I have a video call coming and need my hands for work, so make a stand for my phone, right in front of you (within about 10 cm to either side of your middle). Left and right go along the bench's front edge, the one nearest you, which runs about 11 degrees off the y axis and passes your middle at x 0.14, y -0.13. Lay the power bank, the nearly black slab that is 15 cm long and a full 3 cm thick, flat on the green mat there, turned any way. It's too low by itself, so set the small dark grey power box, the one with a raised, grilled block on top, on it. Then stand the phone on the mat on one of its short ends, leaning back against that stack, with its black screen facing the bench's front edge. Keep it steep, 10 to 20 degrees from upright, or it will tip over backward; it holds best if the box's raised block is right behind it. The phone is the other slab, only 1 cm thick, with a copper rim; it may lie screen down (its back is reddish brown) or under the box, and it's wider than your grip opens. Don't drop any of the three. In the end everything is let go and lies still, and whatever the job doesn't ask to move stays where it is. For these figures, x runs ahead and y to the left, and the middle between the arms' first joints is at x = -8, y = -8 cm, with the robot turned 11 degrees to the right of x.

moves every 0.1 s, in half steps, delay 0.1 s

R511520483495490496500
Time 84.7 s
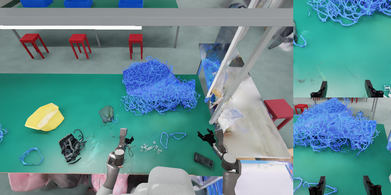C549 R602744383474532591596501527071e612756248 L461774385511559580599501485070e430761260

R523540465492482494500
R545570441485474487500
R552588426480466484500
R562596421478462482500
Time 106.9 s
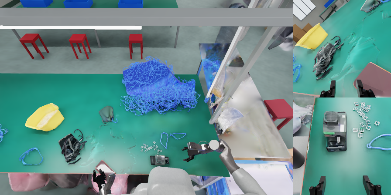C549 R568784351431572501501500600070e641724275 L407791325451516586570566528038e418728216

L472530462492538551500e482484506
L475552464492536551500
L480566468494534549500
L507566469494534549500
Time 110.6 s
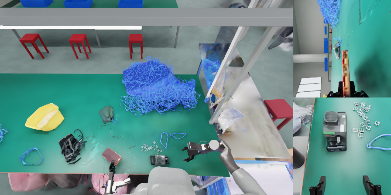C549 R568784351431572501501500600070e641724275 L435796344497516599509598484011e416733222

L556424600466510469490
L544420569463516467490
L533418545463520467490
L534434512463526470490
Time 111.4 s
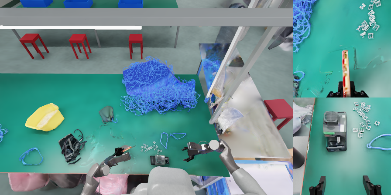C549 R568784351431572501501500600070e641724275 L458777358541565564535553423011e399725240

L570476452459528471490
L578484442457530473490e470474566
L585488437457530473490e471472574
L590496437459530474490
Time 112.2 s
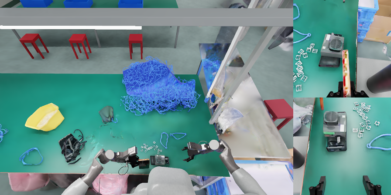C549 R568784351431572501501500600070e641724275 L491774335578562503511492401011e394725264

L605496513489508488490
L592498513490506490490
L582500510492506491490
L562500507494504495490
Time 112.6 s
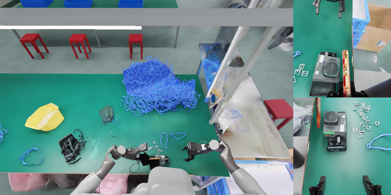C549 R568784351431572501501500600070e641724275 L512775337582556493505481402011e405742277

L546498504495504496490e525514533
L523496503e509502520
L507498501
L504496498
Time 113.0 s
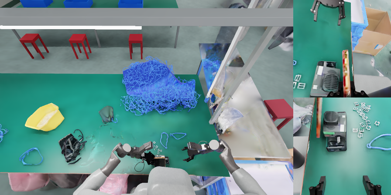C549 R568784351431572501501500600070e641724275 L519775338583555490503478402011e410745283

L504496498
L504496498
L504496498
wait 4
L499502504
L500506510
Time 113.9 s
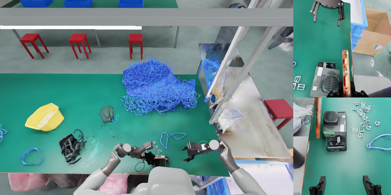C549 R568784351431572501501500600070e641724275 L519775338583554490502478402011e410745283

L500508513
L501508514500502500490
L499510507
L499514502
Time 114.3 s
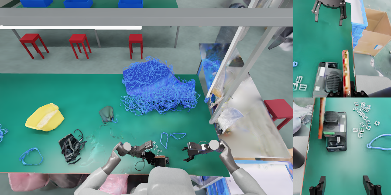C549 R568784351431572501501500600070e641724275 L519776340583554489501478403011e411746284

L498512499
L498514499e493494502
L498516499e493492502
L496514499
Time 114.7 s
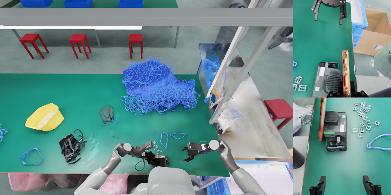C549 R568784351431572501501500600070e641724275 L520778339584554488501478402011e411746285

L497512500
L498514499
L497514500
L497516500
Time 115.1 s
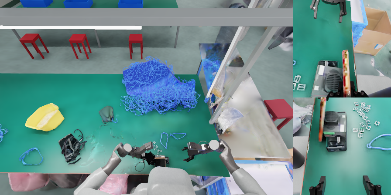C549 R568784351431572501501500600070e641724275 L520780339584554488500478402011e411745284

L497520497
L500500500500500500490
L500500500
hold
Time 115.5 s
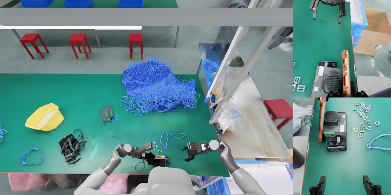C549 R568784351431572501501500600070e641724275 L520780339584553488500478402011e411745284

hold
L500502500500500500526
L500502500500500500526
L498502499500500500520
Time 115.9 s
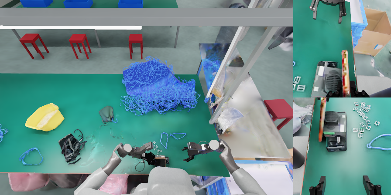C549 R568784351431572501501500600070e641724275 L520780339584553488500478402023e411745284

hold
hold
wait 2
L485484503
L469466503
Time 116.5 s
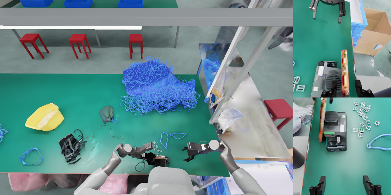C549 R568784351431572501501500600070e641724275 L520780339584553488500478402035e410745284

L448440510
L437424511
L431418516
L430418513e451432494
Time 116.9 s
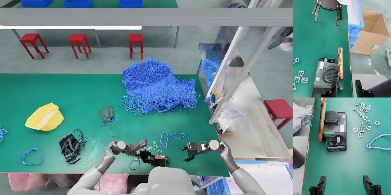C549 R568784351431572501501500600070e641724275 L511770339584552487499477403035e405739283

L457452511e468452498
L484486507
hold
hold
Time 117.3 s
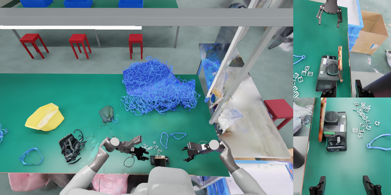C549 R568784351431572501501500600070e641724275 L502760341584553488500478402035e399731282

hold
hold
hold
hold
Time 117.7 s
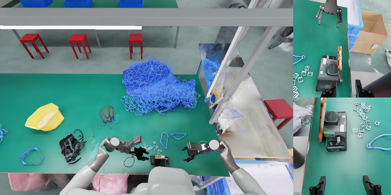C549 R568784351431572501501500600070e641724275 L503760341584553488500478402035e399731282

hold
hold
hold
hold
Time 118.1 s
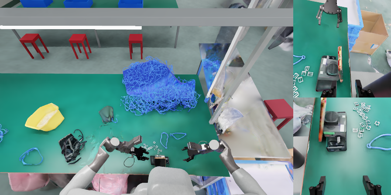C549 R568784351431572501501500600070e641724275 L503760341584553488500478402035e399731282

hold
hold
hold
hold
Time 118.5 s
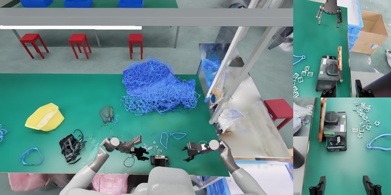C549 R568784351431572501501500600070e641724275 L503760341584553488500478402035e399731282

done
